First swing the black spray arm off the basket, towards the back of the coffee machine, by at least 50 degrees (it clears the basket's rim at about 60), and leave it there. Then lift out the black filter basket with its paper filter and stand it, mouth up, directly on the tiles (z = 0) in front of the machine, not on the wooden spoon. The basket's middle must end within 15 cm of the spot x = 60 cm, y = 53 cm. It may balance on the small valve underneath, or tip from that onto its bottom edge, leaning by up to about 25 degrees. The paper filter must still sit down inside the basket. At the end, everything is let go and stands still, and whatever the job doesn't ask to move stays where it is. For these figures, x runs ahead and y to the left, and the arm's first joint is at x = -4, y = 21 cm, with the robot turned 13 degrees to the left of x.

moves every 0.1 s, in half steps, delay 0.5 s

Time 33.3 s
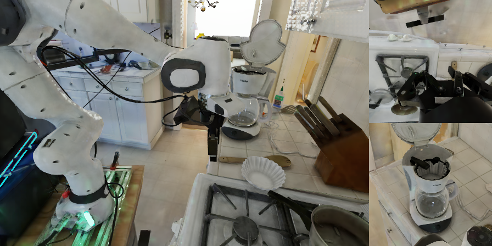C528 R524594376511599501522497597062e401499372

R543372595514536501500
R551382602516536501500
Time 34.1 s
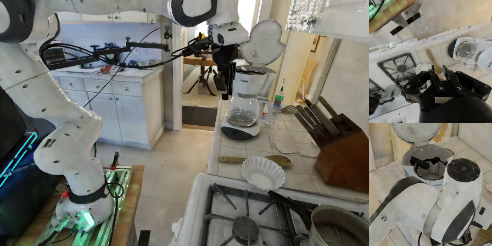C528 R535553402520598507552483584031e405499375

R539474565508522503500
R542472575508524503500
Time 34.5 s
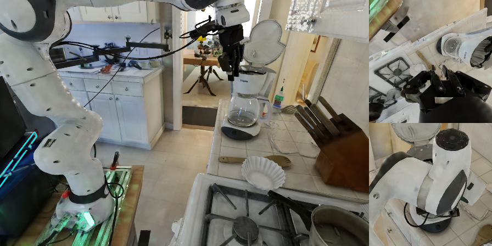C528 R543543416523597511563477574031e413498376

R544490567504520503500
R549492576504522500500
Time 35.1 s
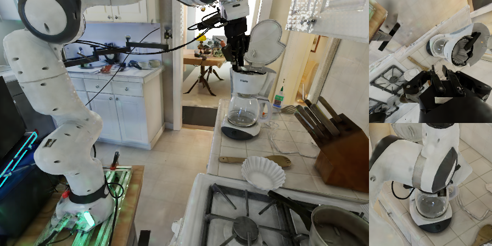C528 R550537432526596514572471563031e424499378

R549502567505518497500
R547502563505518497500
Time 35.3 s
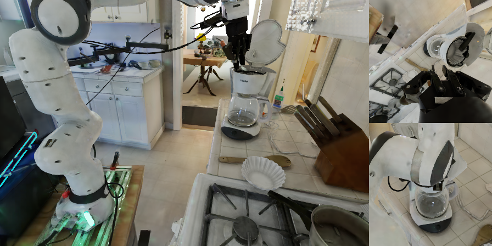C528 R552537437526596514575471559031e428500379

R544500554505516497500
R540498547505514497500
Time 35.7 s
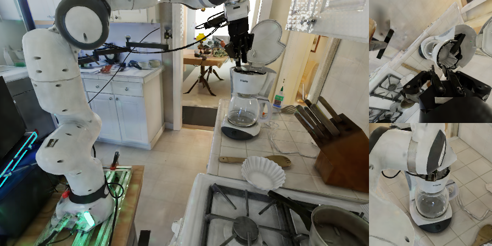C528 R557537446528595513579470553031e435501380

R528500528502510499500
R524500524502508499500
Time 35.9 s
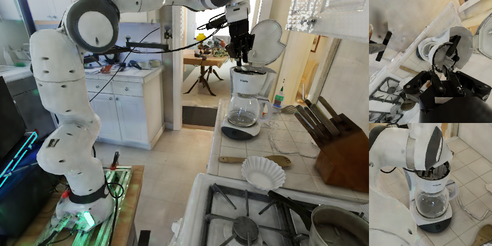C528 R559538452529595514581468549031e440503382

R520500521502508499500
R517500520500508500500
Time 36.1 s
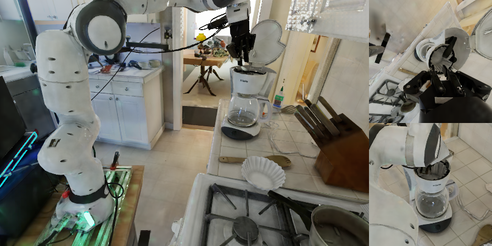C528 R561538455529595514583468546031e443504383

R516500518500508500500
R514500513500508500500
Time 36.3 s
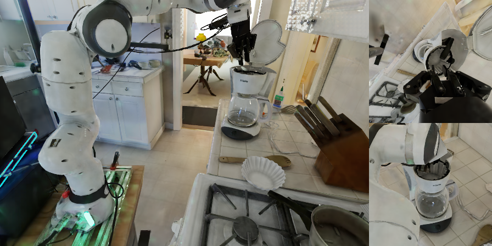C528 R563538458530594514583467544031e445505384

R511502508500506500500
R507502501
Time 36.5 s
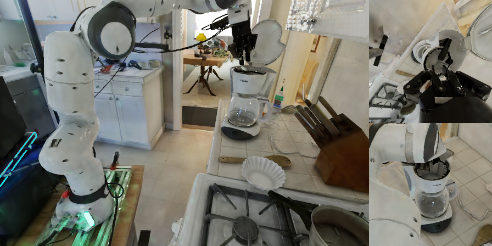C528 R564538460531594514584466543031e447506384

R506502499
R506500499
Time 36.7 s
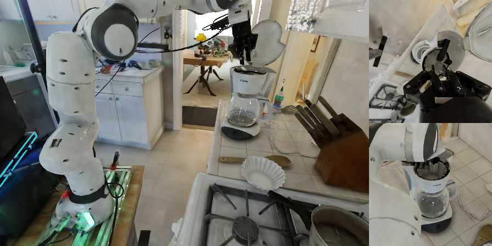C528 R565538461531594515584466542031e448507385

R506500499
R504502500
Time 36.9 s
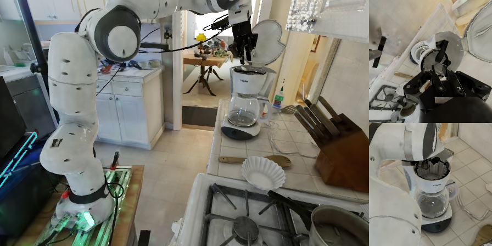C528 R566538462531594515584465541031e449507385

hold
hold
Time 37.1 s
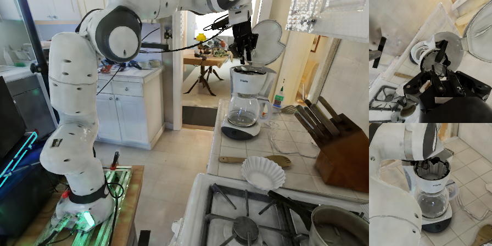C528 R566538462531594515584465541031e449507385

hold
hold
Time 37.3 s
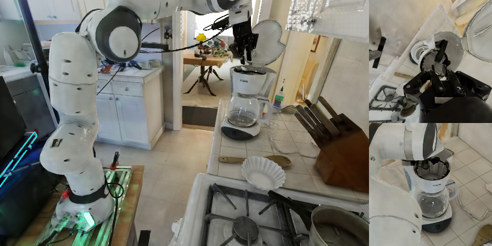C528 R567538462532594515585465540031e449508386

hold
hold
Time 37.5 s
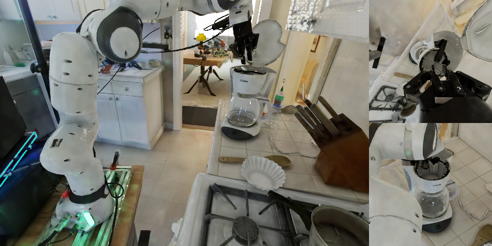C528 R567538462532594514585465540031e450508386

hold
hold
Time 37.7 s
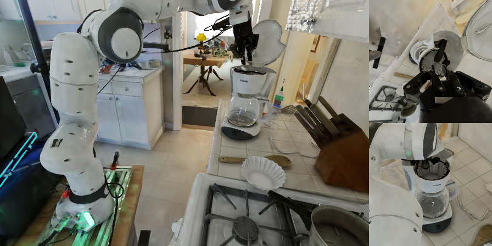C528 R567538463532594514585465539031e450508386

R501512506
R500522513501498497500
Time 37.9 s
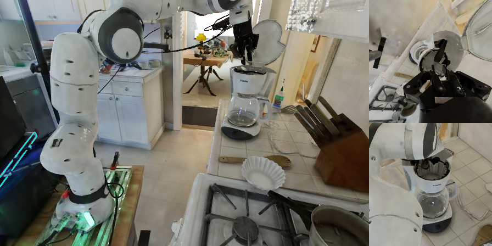C528 R567538462532594514585465539031e450508386

R503534519502496495500
R505542522503496494500
R505548518503496492500
R504550512503498494500
R522536511503500492500
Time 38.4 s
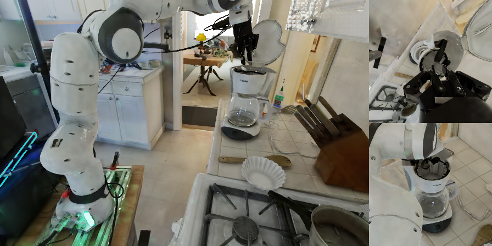C528 R567538463531594514585466539031e450508386

R541520510504500491500
R558508512505500488500
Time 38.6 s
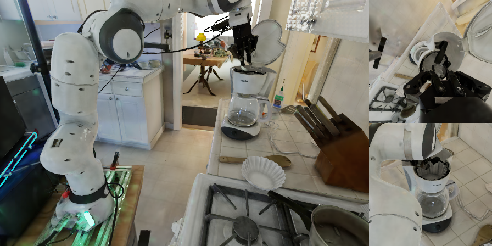C528 R567540464531594514585465540031e450508386

R571504519505500488500
R578500529505500488500
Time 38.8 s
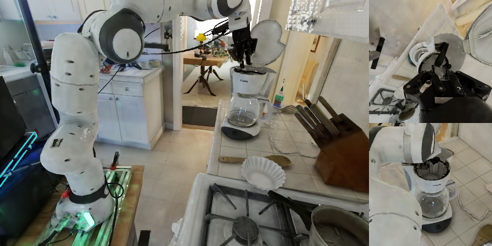C528 R567543466532594515584465541031e450508386

R580498540508500489500
R573498545508500489500
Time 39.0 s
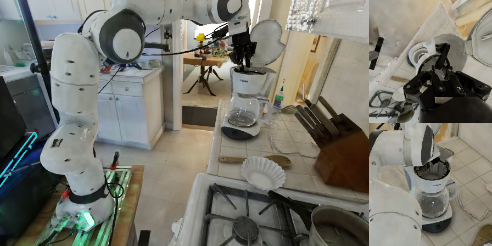C528 R569546467533593516584464541031e451508386

R567496546509500491500
R556496543507500492500
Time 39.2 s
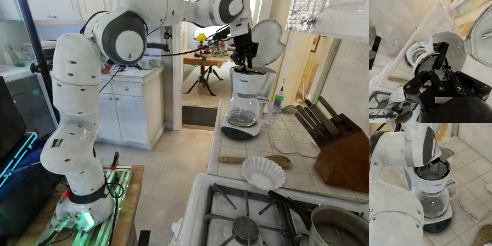C528 R572547467535592516583462541031e453509387

R547494538507500492500
R539494531505500493500
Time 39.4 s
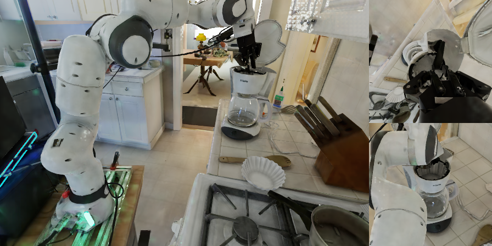C528 R576547469537592516582460541031e456512388

R532494526503500494500
R526494520502502495500
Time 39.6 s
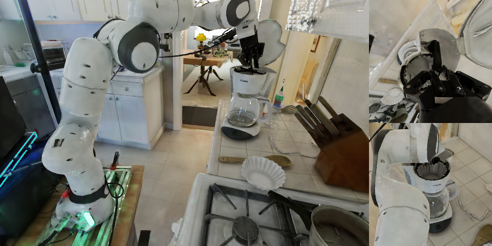C528 R580548471538591517581458540031e460515390

R523494517
R512492501498498501500
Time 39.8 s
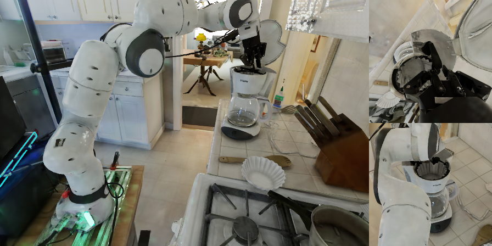C528 R584548474539590518581457540031e463518392

R503490485496494505500
R499490471495490507500
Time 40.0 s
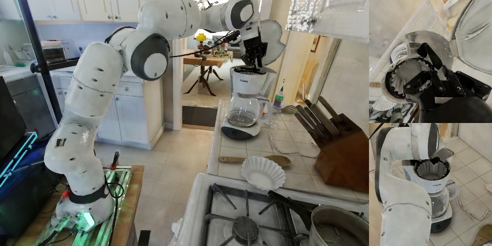C528 R586548476540589519580455540031e465520394

R496492471495488507500
R495496473495486507500
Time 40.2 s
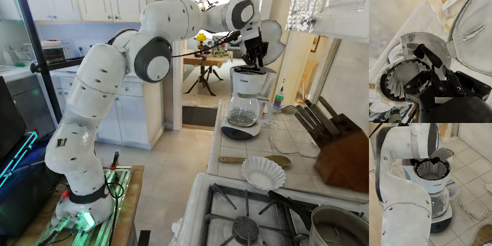C528 R587547478541589520580454539031e466522395

R496500484498488505500
R494504489499486507500
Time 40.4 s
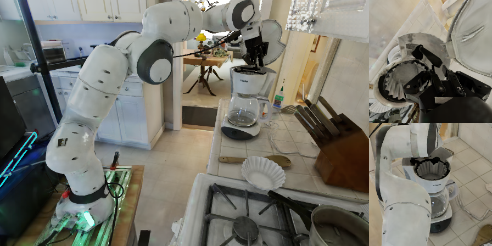C528 R588547478541589519580455539031e467523396

R493508490499486507500
R491508491500486509500
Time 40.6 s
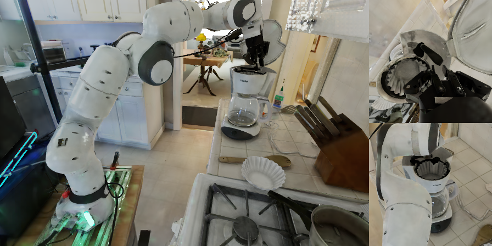C528 R587547476539590518581457540031e468524396

R490508489502486508500
R492504493504486507500
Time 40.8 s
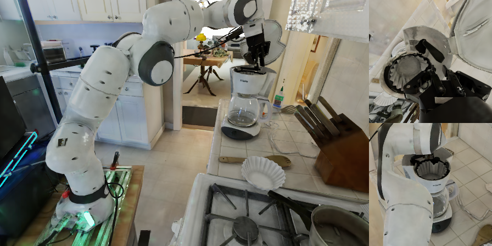C528 R587546474538591516581459542031e468524396

R494502497503488505500
R494502501503490505500
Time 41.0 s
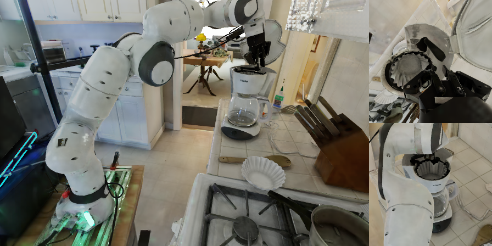C528 R587547473537592516581460543031e468524396

R491500505504490503500
R493500508504490503500
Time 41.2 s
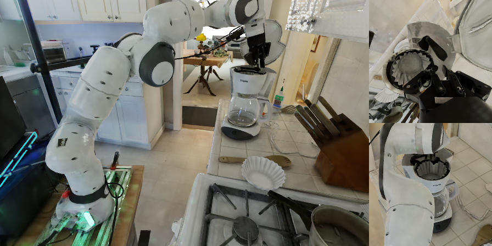C528 R587547472535592515581462545031e469524396

R493500508504490503500
R496498505504494503500
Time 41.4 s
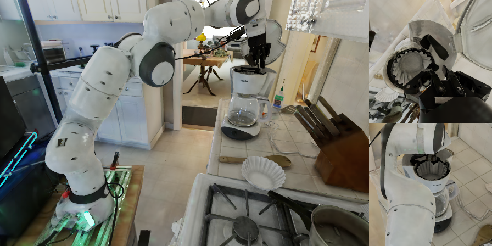C528 R587548471534593515581463546031e469524396

hold
hold
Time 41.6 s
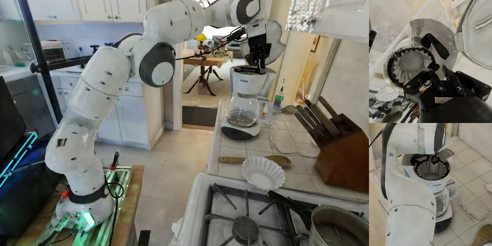C528 R587548470534593515581463546031e469524396

hold
hold
